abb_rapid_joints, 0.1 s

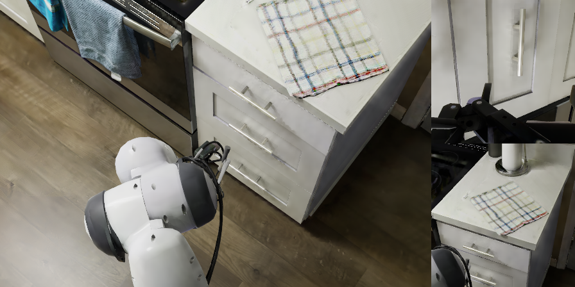R joints 16 55 -10 -109 -118 138 81, 628 -50 -250, 61 -57 -54, -39 38 -84, 88. Camera -57 0 1296, 43 -4 -90, -9 -100 0
MoveAbsJ [16.3,54.8,-9.5,-109.5,-118.2,138.0,80.5], vmax, fine, tool0;
g_MoveTo 87.8;

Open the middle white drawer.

MoveAbsJ [15.2,57.2,-9.9,-106.4,-118.9,139.0,80.4], vmax, fine, tool0;
g_MoveTo 78.9;
